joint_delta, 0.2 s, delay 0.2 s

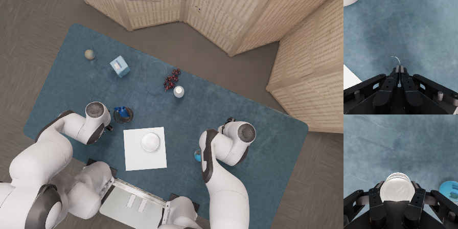R joints 10 8 -13 -139 3 147 40, 488 -279 102, -1 0 -100, -100 1 1, 54. L joints -9 -2 21 -167 17 151 151, 272 317 40, -23 8 -97, 35 94 0, 1. Camera 412 -11 1200, 5 1 -100, 39 -92 1

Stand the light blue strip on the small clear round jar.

R537439524435474507581460 L507402498497517405495499
